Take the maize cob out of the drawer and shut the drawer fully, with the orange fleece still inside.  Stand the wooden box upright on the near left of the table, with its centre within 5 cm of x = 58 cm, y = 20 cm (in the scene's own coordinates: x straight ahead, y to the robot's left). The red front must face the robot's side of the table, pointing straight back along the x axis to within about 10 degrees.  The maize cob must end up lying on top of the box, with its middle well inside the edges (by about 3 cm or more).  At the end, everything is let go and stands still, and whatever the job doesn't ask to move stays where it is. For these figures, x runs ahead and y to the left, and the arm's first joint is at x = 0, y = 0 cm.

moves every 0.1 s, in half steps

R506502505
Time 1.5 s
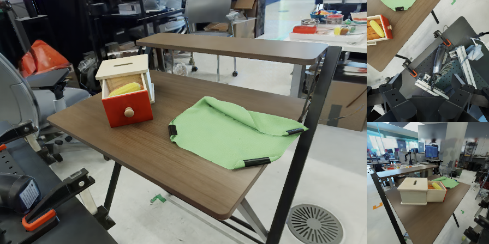C531 R425482338502600500503500400085

R525510522500492500500
R554524548500484500500
R585546579500474500500
R613572613499464502500
R632604647499456502500
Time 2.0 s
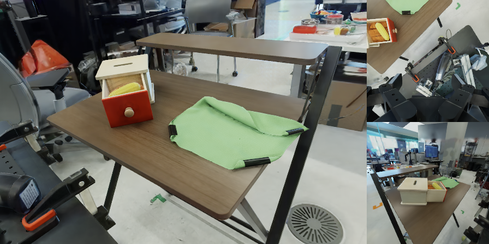C531 R434487346502600500512500401085

R640638680499448502500
R607618648499458502500
R599644667499456502500
R586672680499454502500
R564642644499462502500
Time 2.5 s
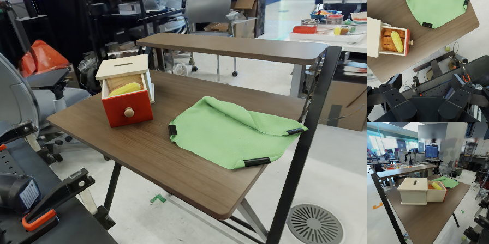C531 R452507370501600500535499406085

R554670659501458503500
R538690665501456503500
R524656629501466503500
R514670632499466502500
R500668623499466502500
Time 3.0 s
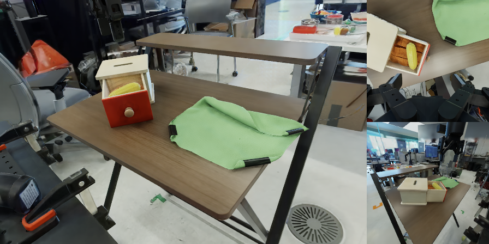C531 R458531392500600500553500415085

R494662614500470500500
R490634591500474500500
R490594560500482500500
R491558536500490500500
R494532517
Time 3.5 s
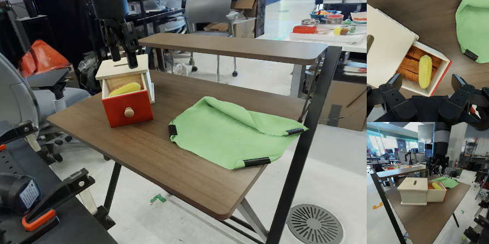C531 R457549405500600500562500422085

R495518509
R497510505
R496506503
R497504501
hold
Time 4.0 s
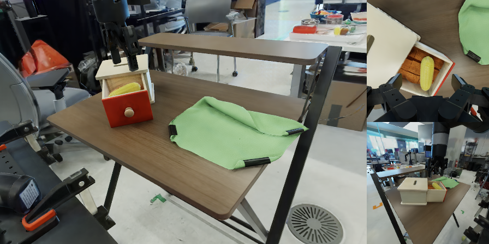C531 R457550405500600500563500422085

hold
hold
hold
R500510500499502502460
R500520500499506502460
R500530500500508500460
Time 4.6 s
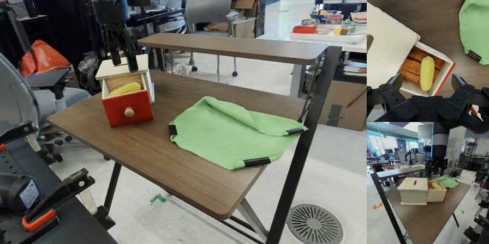C531 R457551406500600500562500422080

R500536500500510500490
R500540500500512500464
R498542499500512500478
R499544497500508500492
R499544497500506500495
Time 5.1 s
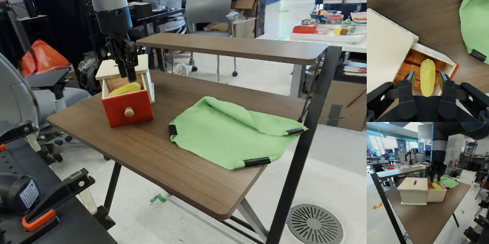C531 R457557406500600500558500419041

R499544497
R499544497
R499540497
R497536496
R497530496
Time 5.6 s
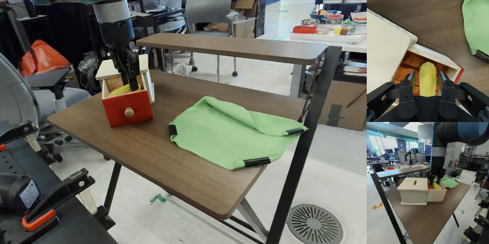C531 R457563406500600500557500418040

R497524496
R499518497
R499512497
R499508497499500502460
R499504497499500502460
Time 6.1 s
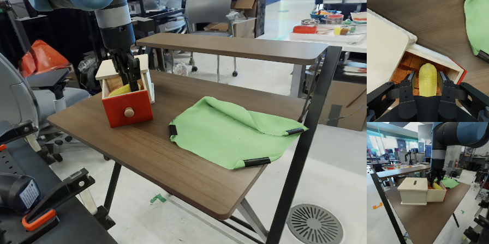C531 R457565406500600500557500418040

R499502497499500502460
hold
R501500498500500500469
R501498498500500500478
R500486500500500500477
R500474500500500500477
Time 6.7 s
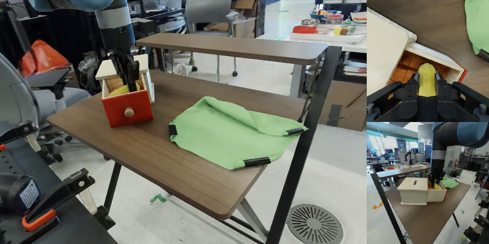C531 R457565405499600500557500418023

R500470500
R502460501
R503454504
R503456504
R504452506
